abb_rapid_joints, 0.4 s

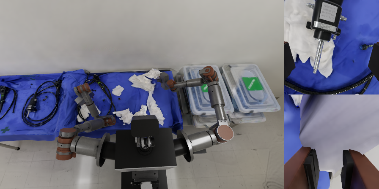R joints 2 74 -37 -79 18 43 26, 673 -194 142, 81 29 -51, 50 11 86, 16. L joints -121 -106 72 -120 31 128 -21, 452 465 144, 24 3 -97, 66 -74 14, 72. Camera -174 22 1321, 49 -3 -87, -5 -100 0
T_ROB_R: MoveAbsJ [1.9,74.2,-37.0,-78.9,18.2,42.9,26.3], vmax, fine, tool0;
T_ROB_R: g_MoveTo 16.1;
T_ROB_L: MoveAbsJ [-121.4,-106.4,72.1,-119.7,30.6,127.7,-21.1], vmax, fine, tool0;
T_ROB_L: g_MoveTo 72.0;

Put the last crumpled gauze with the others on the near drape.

T_ROB_R: MoveAbsJ [2.5,74.1,-36.8,-80.3,18.1,44.1,26.6], vmax, fine, tool0;
T_ROB_R: g_MoveTo 0.0;
T_ROB_L: MoveAbsJ [-121.2,-106.7,72.3,-119.9,30.8,127.7,-21.2], vmax, fine, tool0;
